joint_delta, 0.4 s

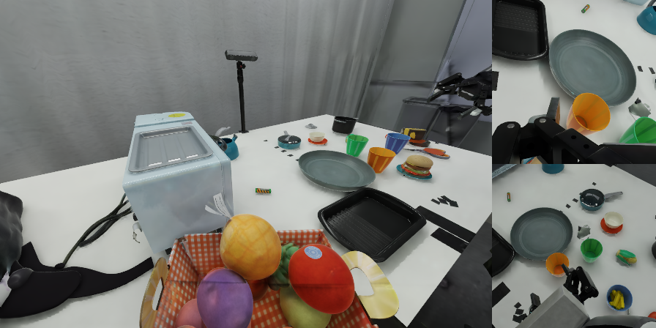R joints -27 19 -27 -123 61 98 11, 441 -253 235, 46 70 -55, 88 -31 35, 86. Camera 404 517 361, 68 -53 -51, -63 -78 -2

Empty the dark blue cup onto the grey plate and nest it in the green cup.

R449589500548598481555500
